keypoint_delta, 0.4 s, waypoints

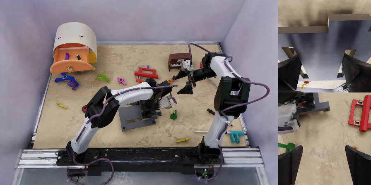R 207 826 508, -90 44 -5, -6 -1 100, 85. L 18 926 401, -6 100 5, 21 6 -98, 76. Camera 966, 0 87 49, 100 0 0

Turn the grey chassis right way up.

R500500500500500505500500496 L493469498485496536503502456
